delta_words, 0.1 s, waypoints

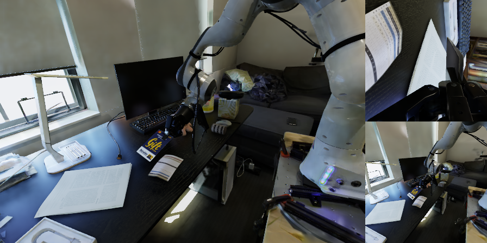R -89 366 604, -59 43 -69, -28 -90 -32, 2. Camera 502, -2 43 90, 100 5 0

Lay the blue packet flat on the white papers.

R left 51 down 15 near 17 cw 1 tipright 2 close 2
